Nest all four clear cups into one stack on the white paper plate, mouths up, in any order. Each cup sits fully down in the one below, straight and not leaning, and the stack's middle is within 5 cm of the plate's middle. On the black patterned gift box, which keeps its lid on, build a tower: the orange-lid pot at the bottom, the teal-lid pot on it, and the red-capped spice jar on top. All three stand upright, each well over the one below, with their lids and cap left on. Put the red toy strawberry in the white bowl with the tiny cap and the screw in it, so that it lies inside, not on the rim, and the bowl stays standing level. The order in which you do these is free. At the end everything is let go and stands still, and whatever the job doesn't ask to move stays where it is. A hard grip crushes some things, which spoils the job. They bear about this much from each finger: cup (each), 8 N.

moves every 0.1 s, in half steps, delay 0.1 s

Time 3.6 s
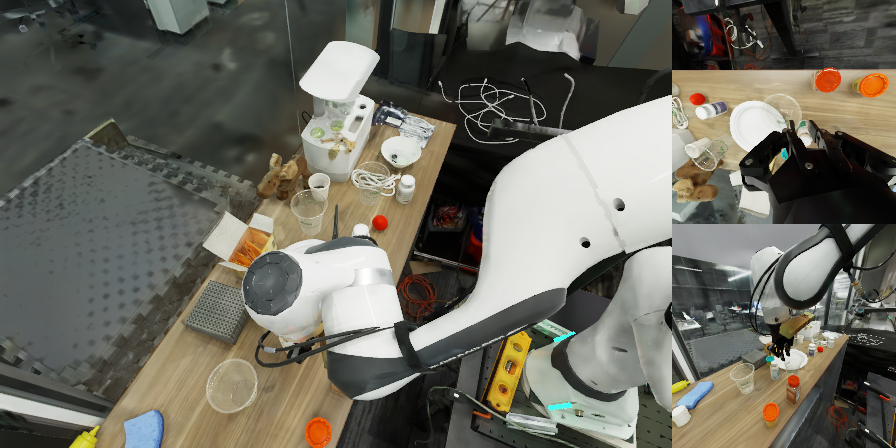C555 R491673302510598517461520410025e592554294

R487498502
R489500503
R493502502
R496502501
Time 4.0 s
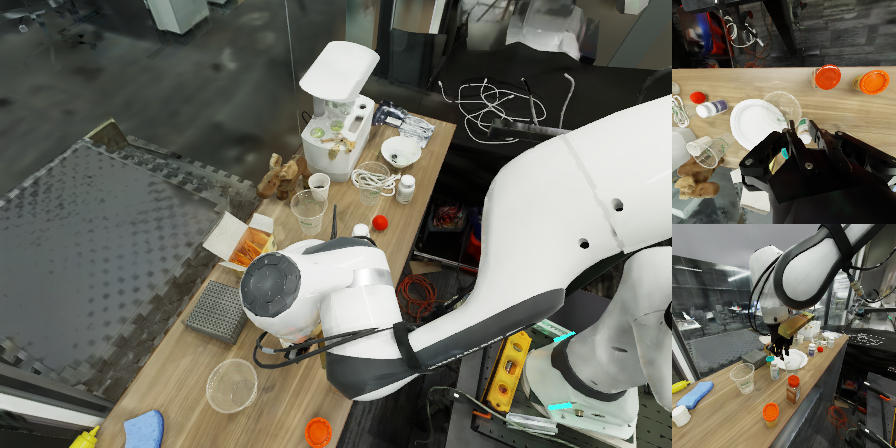C555 R490673303509598519461521410025e592554294

hold
hold
hold
hold
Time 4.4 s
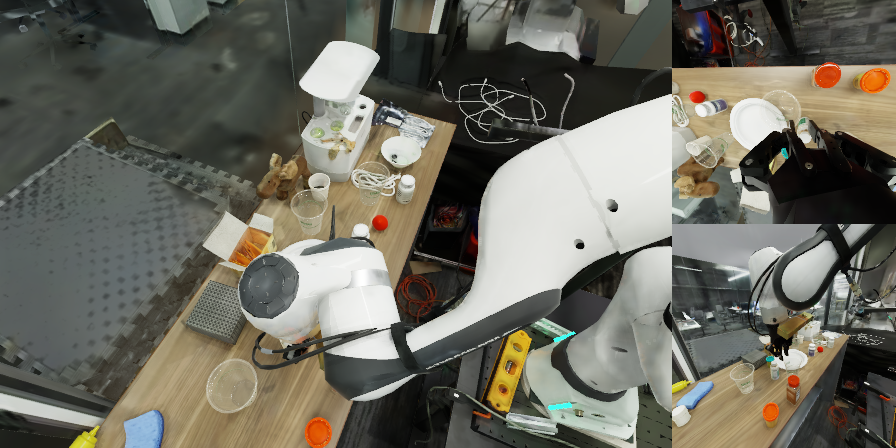C555 R489673303509598519461521410025e591555294

R507512498
R514524496
R518544497
R523560501
R522562505
R518558508
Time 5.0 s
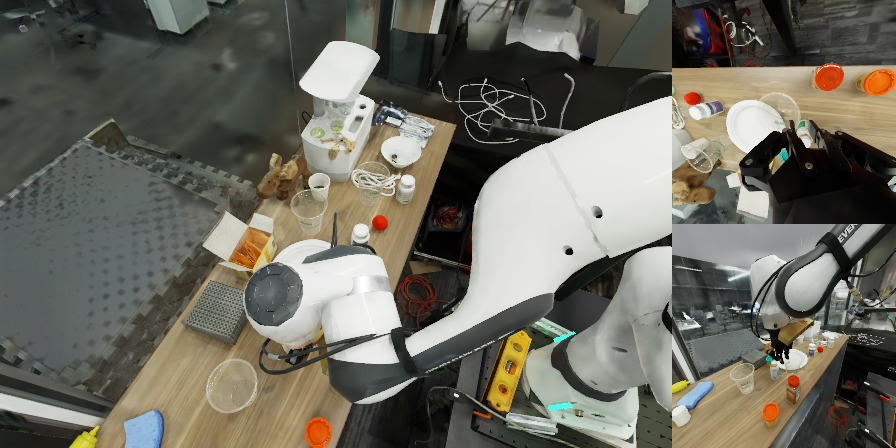C555 R490679302509598519461521410025e589556294

R513538511
R511520510
R510508508
R510502508
